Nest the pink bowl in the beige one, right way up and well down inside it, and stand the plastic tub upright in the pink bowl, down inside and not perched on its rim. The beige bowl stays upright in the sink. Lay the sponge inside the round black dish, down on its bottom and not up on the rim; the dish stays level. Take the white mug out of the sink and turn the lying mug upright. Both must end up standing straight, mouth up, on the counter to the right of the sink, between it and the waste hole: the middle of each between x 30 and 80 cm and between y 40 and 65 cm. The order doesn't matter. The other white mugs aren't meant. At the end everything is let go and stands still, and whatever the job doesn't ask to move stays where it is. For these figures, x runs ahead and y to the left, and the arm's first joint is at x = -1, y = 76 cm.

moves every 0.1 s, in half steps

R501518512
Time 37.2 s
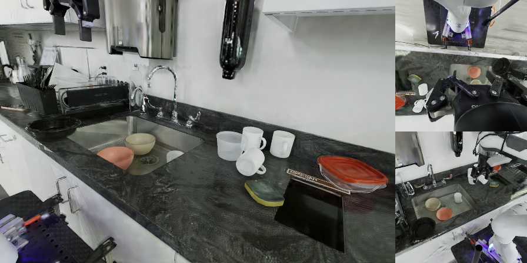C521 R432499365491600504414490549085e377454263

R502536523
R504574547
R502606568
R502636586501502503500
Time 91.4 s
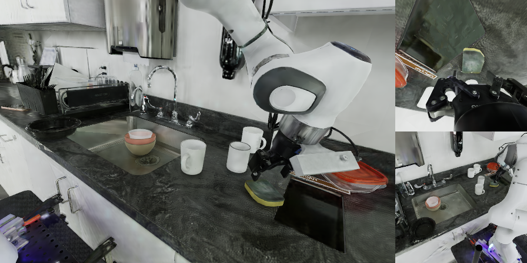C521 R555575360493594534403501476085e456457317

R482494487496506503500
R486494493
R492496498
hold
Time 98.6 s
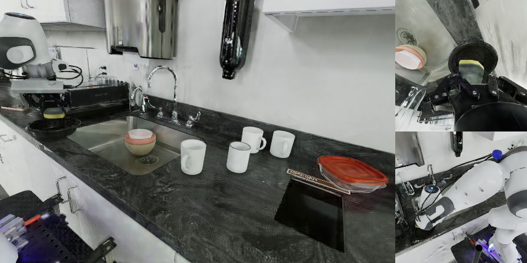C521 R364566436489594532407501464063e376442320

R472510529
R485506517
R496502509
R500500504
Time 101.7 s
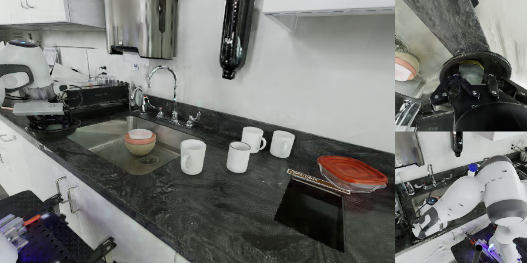C521 R362585435491595531405501467062e368449332

R489492517503494504518
R490492515503494504518
R491494513503496504518
R494496508501496503512
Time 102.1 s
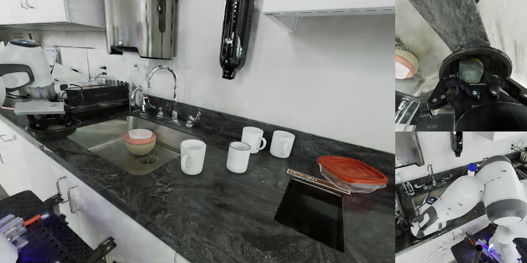C521 R362584437489594532406501466079e368449332

R495498502
hold
R497500496
R497500496
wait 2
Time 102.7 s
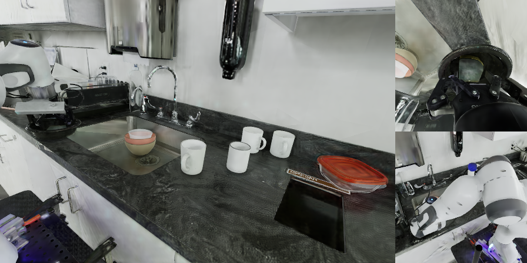C521 R361584438489594532406501465081e368449333

hold
hold
hold
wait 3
R500482500
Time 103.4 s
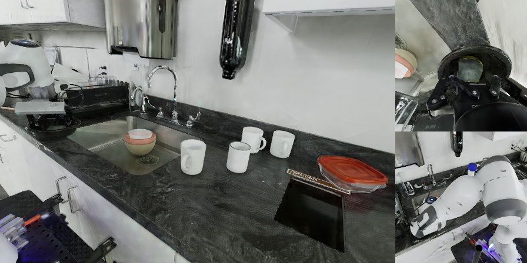C521 R361584438488594532406500465081e368449332

R500464500
R499430497
R496404494
R492402480
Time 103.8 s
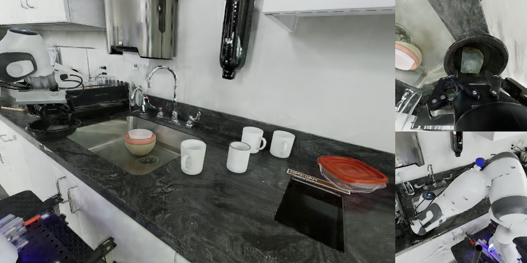C521 R362573441490594534407503463081e371446327

R487412467497504505500
R478430451495504506500
R471440441496504504500
R472454444
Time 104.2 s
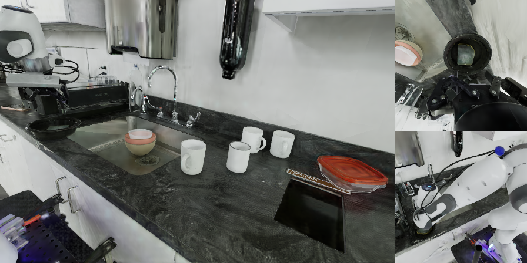C521 R358560436485594532407498463081e378441318

R479460452499506497500
R495474466501508494500
R507486477502508492500
R515496483501508494500
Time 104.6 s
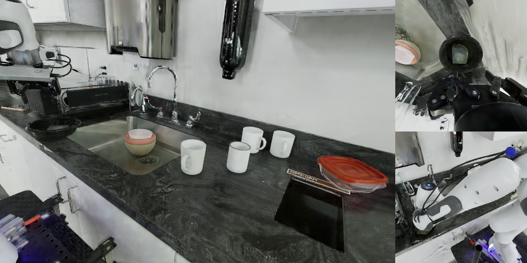C521 R355556433485594532407498462081e376441311

R517502484498508495500
R516504486498508495500
R513506487500506496500
R508504488500506496500
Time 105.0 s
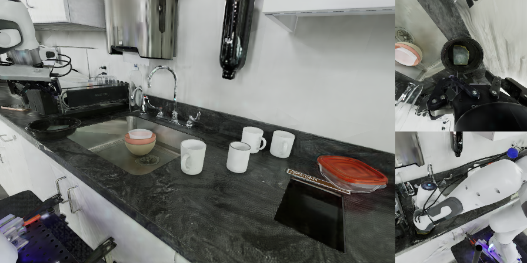C521 R356556432487594532407499464081e375442309

R504502491
R503500495
hold
hold
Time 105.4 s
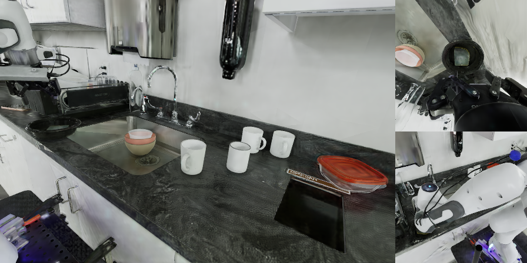C521 R357556431489594532406501466081e373442308

hold
hold
hold
hold
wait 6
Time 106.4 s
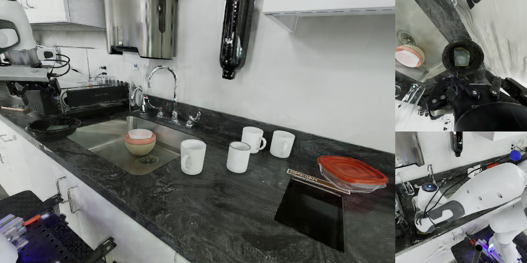C521 R357556431489594532406501466080e374442308

R498500504
R498498504
R498498504
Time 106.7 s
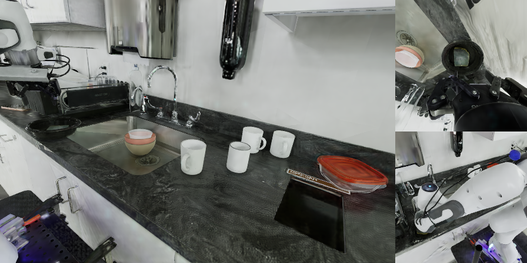C521 R357556431489594532406500466080e374442308

done
